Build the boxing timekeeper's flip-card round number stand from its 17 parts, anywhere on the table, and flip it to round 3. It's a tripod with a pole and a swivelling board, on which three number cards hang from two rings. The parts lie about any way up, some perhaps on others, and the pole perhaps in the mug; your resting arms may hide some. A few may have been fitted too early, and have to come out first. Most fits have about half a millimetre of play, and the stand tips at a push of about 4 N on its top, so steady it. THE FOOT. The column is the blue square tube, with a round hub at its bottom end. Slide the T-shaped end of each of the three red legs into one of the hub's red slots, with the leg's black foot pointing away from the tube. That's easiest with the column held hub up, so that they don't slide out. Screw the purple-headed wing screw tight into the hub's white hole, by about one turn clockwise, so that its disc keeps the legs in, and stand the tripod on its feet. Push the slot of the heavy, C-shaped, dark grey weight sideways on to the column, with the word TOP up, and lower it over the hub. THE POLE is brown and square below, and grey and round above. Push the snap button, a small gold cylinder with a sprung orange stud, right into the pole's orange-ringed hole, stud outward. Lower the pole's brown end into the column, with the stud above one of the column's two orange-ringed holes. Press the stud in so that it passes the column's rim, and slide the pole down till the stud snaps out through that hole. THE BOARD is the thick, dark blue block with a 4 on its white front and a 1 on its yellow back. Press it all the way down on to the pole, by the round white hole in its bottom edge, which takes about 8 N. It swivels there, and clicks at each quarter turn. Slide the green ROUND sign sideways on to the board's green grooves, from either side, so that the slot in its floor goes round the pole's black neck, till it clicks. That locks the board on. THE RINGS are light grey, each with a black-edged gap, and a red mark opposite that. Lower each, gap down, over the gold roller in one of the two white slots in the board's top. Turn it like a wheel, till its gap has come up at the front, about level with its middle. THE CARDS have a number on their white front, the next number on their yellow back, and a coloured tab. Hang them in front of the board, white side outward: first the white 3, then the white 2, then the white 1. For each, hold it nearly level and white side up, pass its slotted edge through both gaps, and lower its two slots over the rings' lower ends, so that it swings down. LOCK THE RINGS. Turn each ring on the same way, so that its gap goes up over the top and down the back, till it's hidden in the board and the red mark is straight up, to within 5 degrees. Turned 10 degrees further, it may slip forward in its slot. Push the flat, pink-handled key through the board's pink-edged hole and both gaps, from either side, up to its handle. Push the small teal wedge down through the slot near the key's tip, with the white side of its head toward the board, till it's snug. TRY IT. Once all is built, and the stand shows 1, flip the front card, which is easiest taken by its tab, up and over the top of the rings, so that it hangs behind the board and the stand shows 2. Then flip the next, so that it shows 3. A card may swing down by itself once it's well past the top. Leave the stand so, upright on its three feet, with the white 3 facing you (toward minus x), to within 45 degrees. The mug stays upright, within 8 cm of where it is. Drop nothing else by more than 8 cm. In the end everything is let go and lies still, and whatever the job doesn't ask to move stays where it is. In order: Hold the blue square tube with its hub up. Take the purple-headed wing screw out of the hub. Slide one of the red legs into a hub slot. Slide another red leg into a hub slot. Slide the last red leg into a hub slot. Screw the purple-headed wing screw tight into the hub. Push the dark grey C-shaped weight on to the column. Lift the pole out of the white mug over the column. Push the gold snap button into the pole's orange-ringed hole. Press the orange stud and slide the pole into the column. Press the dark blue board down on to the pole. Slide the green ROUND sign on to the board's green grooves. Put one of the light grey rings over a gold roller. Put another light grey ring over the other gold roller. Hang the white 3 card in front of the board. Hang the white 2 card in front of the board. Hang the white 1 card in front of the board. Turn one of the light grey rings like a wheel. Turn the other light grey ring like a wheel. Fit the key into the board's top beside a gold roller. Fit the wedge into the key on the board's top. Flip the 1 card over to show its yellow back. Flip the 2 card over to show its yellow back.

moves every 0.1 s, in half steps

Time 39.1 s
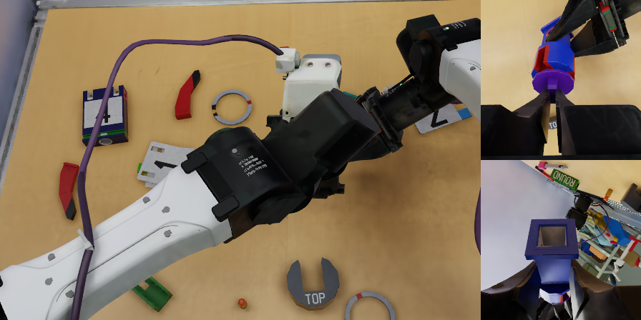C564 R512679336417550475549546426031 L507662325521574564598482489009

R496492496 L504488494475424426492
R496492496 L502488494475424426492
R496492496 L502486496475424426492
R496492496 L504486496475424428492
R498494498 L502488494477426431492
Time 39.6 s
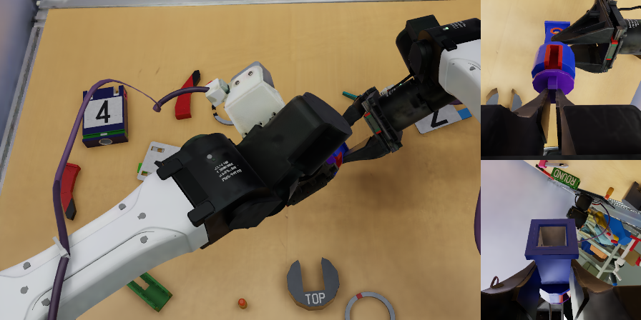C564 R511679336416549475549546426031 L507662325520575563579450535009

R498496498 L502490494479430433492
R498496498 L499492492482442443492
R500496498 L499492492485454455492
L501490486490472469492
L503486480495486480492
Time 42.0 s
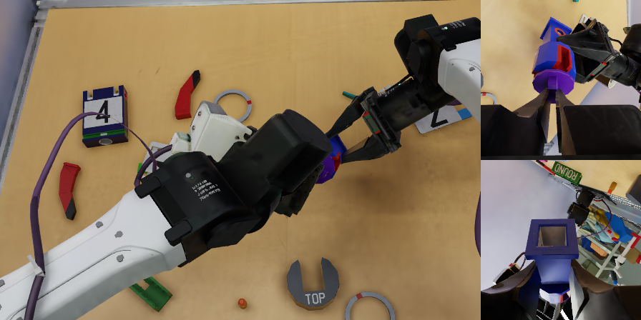C564 R511677335416547474549546426031 L505660323521575563545435561009

R502508502 L502500498500500500522
R502508502 L500500498500500500520
R500508498 L489498513
R500506498 L485498519502492502500
R502506498 L487498517504494502500
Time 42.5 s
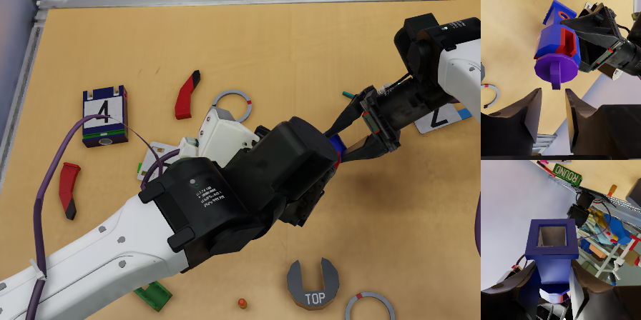C564 R511677336416548475549547427031 L508661320525576560547436561029

R502506500 L489498515504494502500
R502504498 L482488501502496504500
R500504498 L475478486503498508500
L477474480507514520500
L484470477512530529500
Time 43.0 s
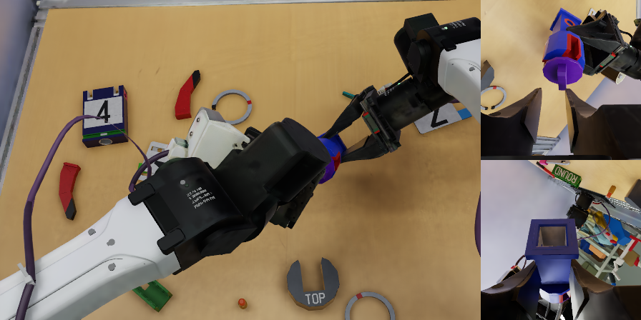C564 R511678336416548475549547427031 L504660319521577560550439561029

L493472484519558547500
L499478486526580562500
L501486488529596576500
L503496490530602584500
L508504493530604588500
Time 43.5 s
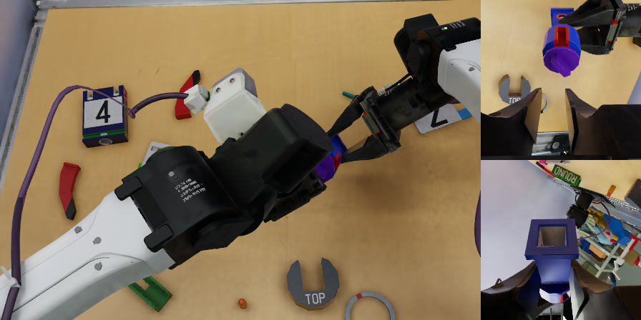C564 R511678335416548475549547426031 L502655317522575562587456522029

L508506495530604590500
L506504498532604590500
L506500502532604588500
L508498505534604586500
L511496507534604586500
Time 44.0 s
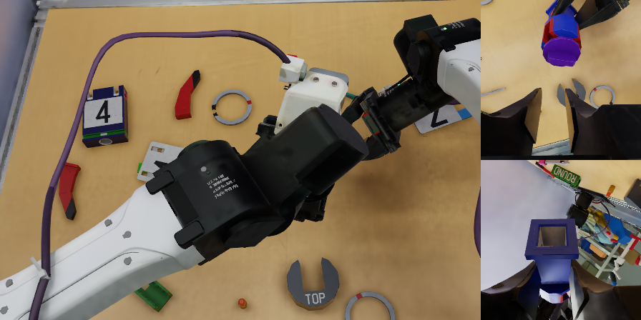C564 R511678335416548475549546426031 L502655317522576562595498469029

L517496509534604586500
L519496509534604586500
L523496510534604584500
L523496510536604584500
L525496512536602582500
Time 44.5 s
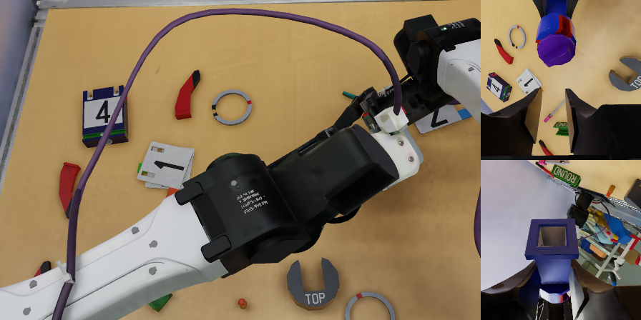C564 R511678335416548475549546426031 L502655317523575562545548425029

L529500512536602582500
L531508512533598580500
L531514508531594576500
L528512506526582564500
L528508504524570555500
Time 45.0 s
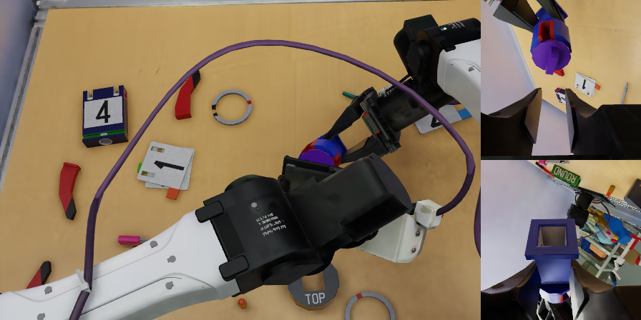C564 R511678335416548475549546426031 L503657318522576561477565427029

L524502500519550537500
L522498497514536523500
L520496497509522511500
L518492497506516504500
L516490497506510500500
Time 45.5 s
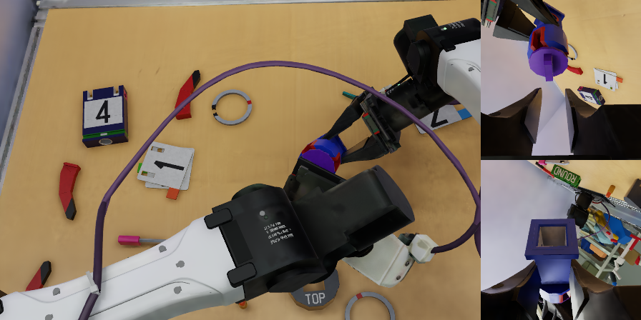C564 R511678335416548475549546426031 L504658319521576561456563436029

L516492495504508498500
L516492495504506496500
L514492495504506496500
L510494497
L504496498
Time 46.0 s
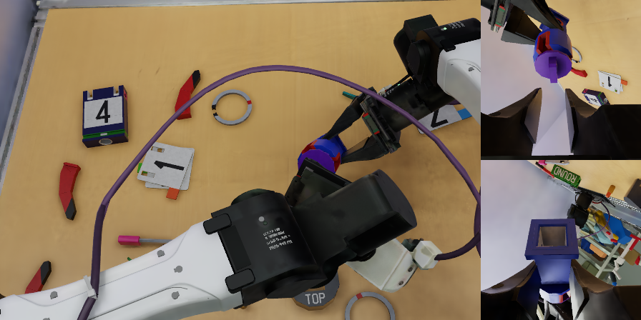C564 R511678335416548475549546426031 L506657318524575562455565439029

hold
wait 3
L503510510502496500500
L507514518502494498500
L510518523504492496500
L509516521504494498500
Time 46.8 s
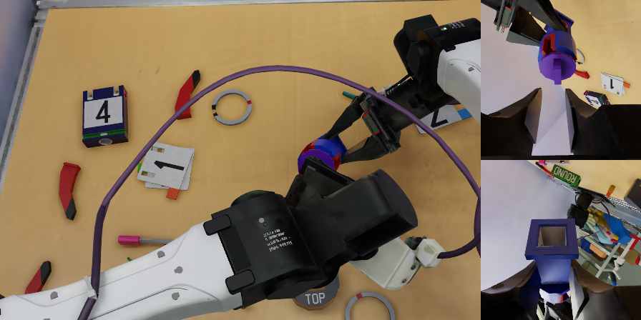C564 R511678335416548475549546426031 L507656319525573563456567440029

L509524519
L507528520
L505532520498498504500
L503536522496496506500
L502538524496496506500
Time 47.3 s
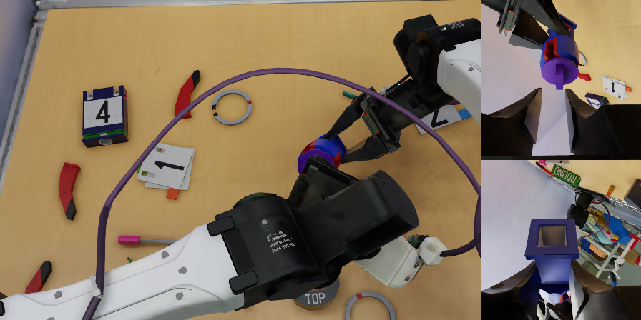C564 R511678335416548475549546426031 L508657320526572565458569441029

L500538524494496506500
L499536520494496506500
L501532516494498506500
L503530512494498506500
L503530512494498506500
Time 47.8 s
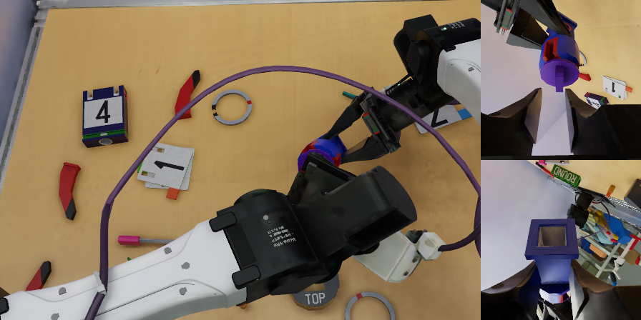C564 R511678335416548475549546426031 L508659321525572565458569440029

L503530512494498506500
L503526510496498504500
L502514506
hold
hold
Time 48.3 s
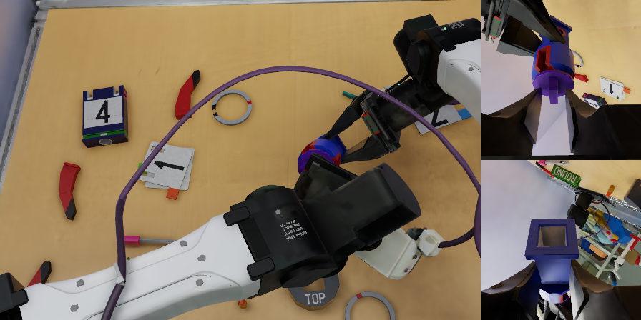C564 R511678335416548475549546426031 L508662323523574564457566439029

hold
hold
L498498500500500500470
L498500500500500500470
L498500500500500500481
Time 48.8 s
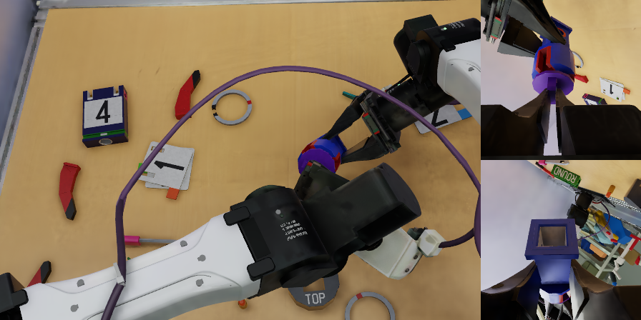C564 R511678335416548475549546426031 L508662323523574564457566439008

L498498500500500500492
L498498500500500500492
L498498500500500500492
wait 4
L498500498493486484492
L498502496488472469492
L498502494481452453492
L498500494476436443492
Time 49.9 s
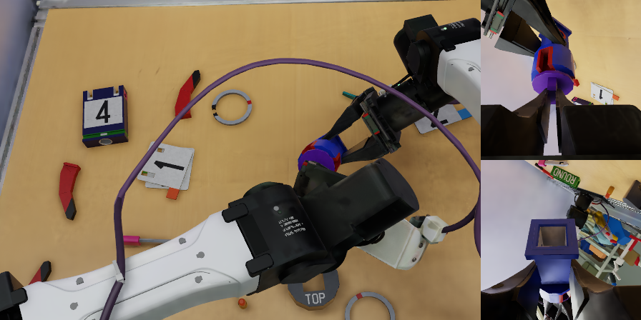C564 R511678335417549475549546426031 L508663323525573563472568432009

L497498492474428438492
L499496492472424438492
L502498494472424438492
L504500496470422440492
L504500498472424440492
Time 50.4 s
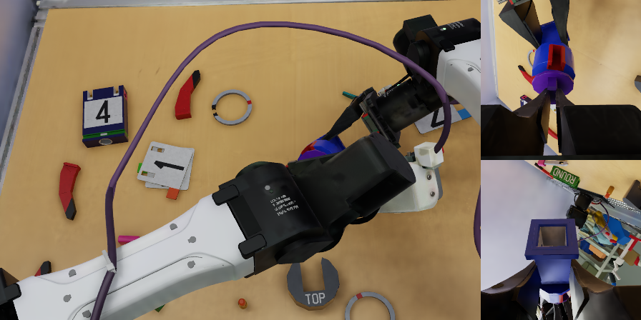C564 R511678335417549475550546426031 L508662323525573563527557423009

L506500498470424440492
L506498498472424438492
L508498497472424438492
L508498497472424438492
L508496497472424438492
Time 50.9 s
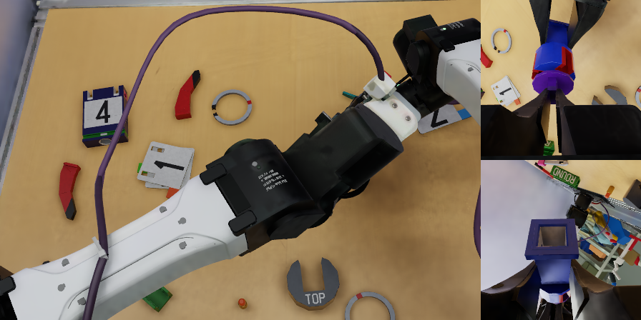C564 R511678335417549475549546426031 L508661324524574563574528439009

L510494497472426436492
L508492495472426436492
L508490495471426434492
L506490496471426434492
L504490494474432438492
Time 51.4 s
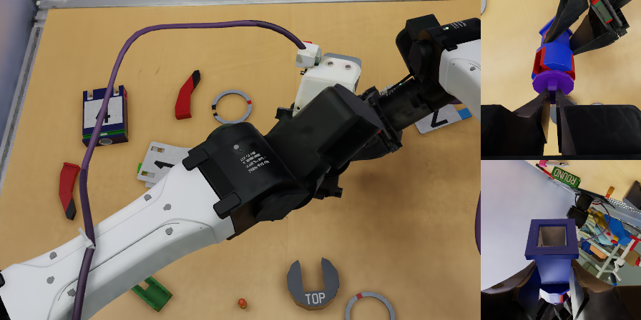C564 R511678336416549475549546426031 L507661325523575562596492475009

L502490494478436441492
L499492492483450455492
L495494492486460467492
L499490486491478479492
L499484480495490488492
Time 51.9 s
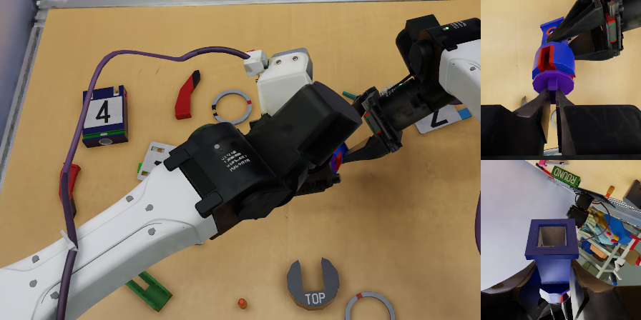C564 R511678336416549475549546426031 L507661325523575562595470501009

L501484480498496494492
L501486480
L499488482
L497488484
L497488486
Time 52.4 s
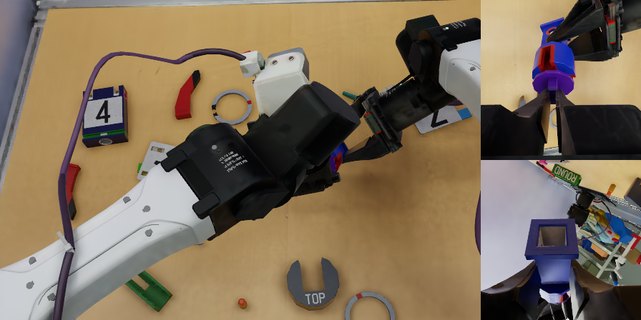C564 R511678336416548475548546425031 L507661325523575562595469503009

L499488484
L497488486
L499490488
R502502504 L501492492
R502502504 L502496496
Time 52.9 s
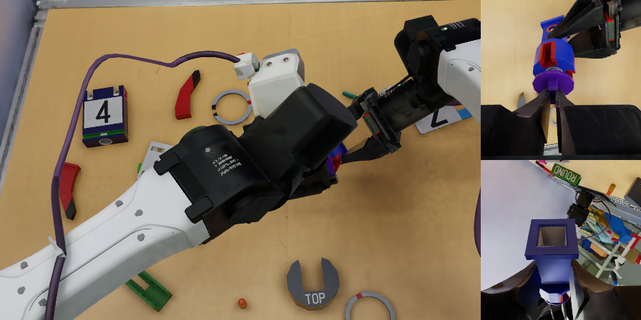C564 R511678335416548474549546426031 L506659324523575562595468504009

L504498498
L504498498
L504498498
hold
hold
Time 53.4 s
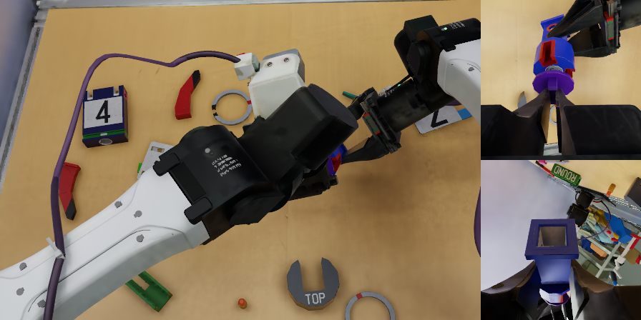C564 R511678335416548474549546426031 L506659323523575562595468504009

L504502502
L504502502
L504502502
L504502502
L504502502
L491494481496500502492
L475486462492500507492
L450480445481496511492
L425478435471494516492
L401510461457486517492
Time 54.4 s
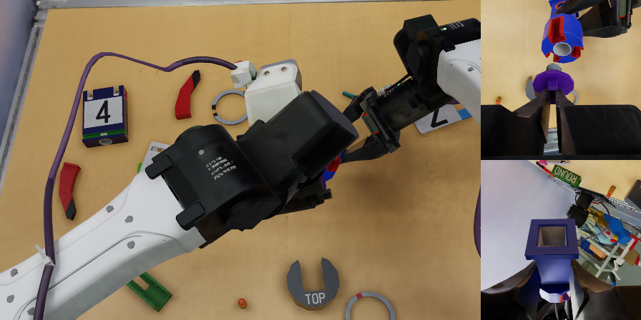C564 R511678336416548475549547426031 L502657316519582554596474505009

L391538493451478515492
L387574524447472514492
L393598541445468514492
L409626542445472512492
L418648540443476512492
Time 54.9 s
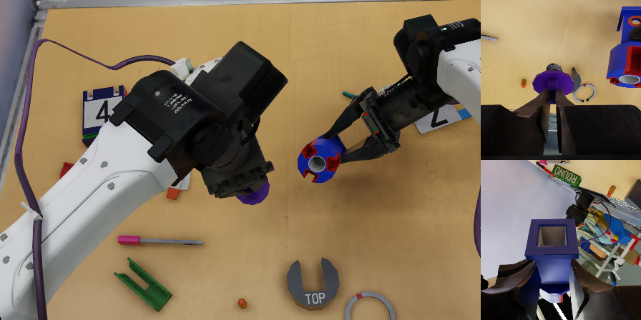C564 R511678336416548475549547426031 L483668322506595530594484530009

L424654537449478510492
L431648543456480505492
L444634536470484502492
L456624531478488501492
L469600512484494503492
